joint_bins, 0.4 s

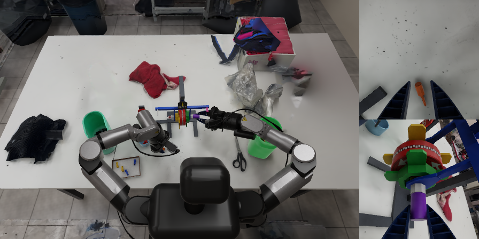R joints -89 -82 86 -105 20 -19 -34, 490 -55 149, 41 82 -40, 67 3 74, 22. L joints -102 73 -84 -111 -69 -72 -24, 345 131 48, -3 -20 -98, -83 55 -9, 30. Camera -125 43 1157, 51 0 -86, -1 -100 -1

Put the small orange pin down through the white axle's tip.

128 128 128 128 128 128 128 0 103 108 108 141 120 109 82 76
